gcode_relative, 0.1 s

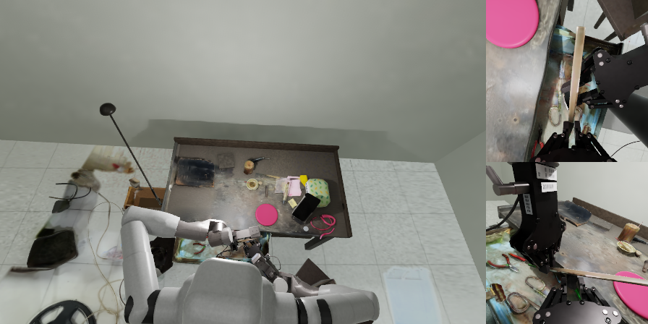R 263 -60 62, 74 62 -26, 67 -71 20, 19. L 252 -8 71, 5 -24 -97, -97 -24 0, 9. Camera 56 -24 1249, 48 0 -88, 5 -100 2

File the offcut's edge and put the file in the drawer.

T1 G91 G1 X0.0 Y0.0 Z0.0 A0.0 B0.0 C0.0 S0.0
T2 G91 G1 X-1.7 Y4.7 Z0.1 A-0.2 B0.2 C0.1 S0.0
